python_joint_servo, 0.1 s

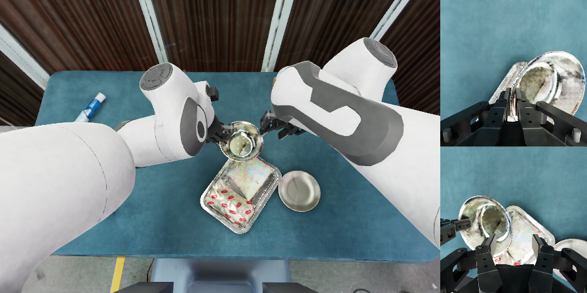R joints -6 0 10 -136 29 133 -62, 491 -158 203, 0 35 -94, 1 -94 -35, 50. L joints -19 11 -6 -132 -34 147 -42, 490 -16 150, 1 -35 -94, 1 -94 35, 6. Camera 199 -19 834, 37 1 -93, 0 -100 -1
right.servo_j([-0.107, -0.005, 0.175, -2.369, 0.500, 2.318, -1.084])
right.gripper.move(0.050)
left.servo_j([-0.323, 0.195, -0.103, -2.297, -0.585, 2.568, -0.738])
left.gripper.move(0.006)

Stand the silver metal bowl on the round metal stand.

left.servo_j([-0.324, 0.193, -0.104, -2.298, -0.583, 2.566, -0.741])
left.gripper.move(0.000)
